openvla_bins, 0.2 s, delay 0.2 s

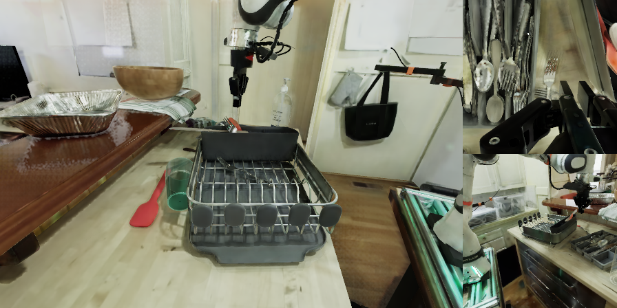R 20 -173 757, -8 92 39, -34 34 -88, 16. Camera 397, 3 -90 -44

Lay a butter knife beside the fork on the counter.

134 132 148 130 130 127 47
